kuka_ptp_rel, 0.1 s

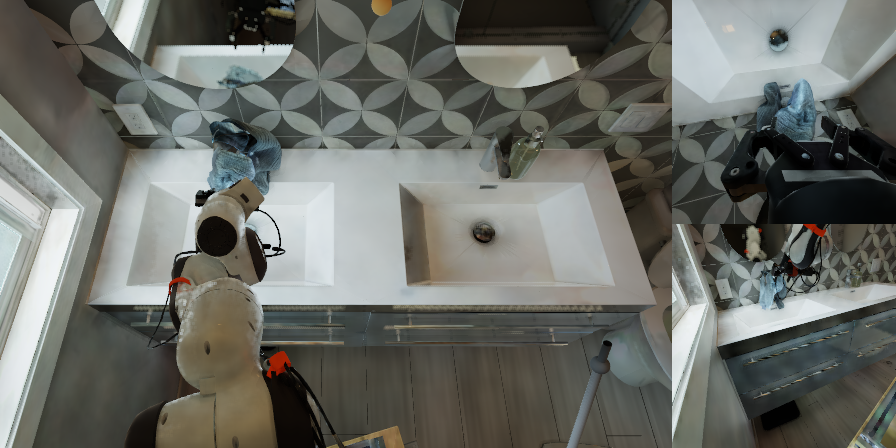R joints -6 8 3 -130 -10 184 25, 696 -18 175, 70 -3 -71, 24 95 19, 75. Camera 86 -133 1098, 44 -11 -89, -25 -97 0

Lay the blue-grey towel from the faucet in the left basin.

PTP_REL {A1 -0.39, A2 0.82, A3 0.45, A4 3.77, A5 1.09, A6 -2.72, A7 -1.46}
GRIP(82.5)
